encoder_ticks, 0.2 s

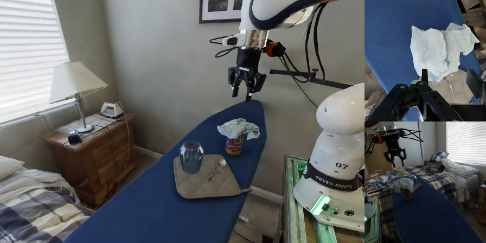R joints -31 -53 18 -156 14 108 -82, 297 -57 235, 4 -3 -100, -86 51 -6, 56. Camera 206 586 435, 42 -80 -43, -89 -45 -2
1692,1443,2257,269,2202,3273,1114,56

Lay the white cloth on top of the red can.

done
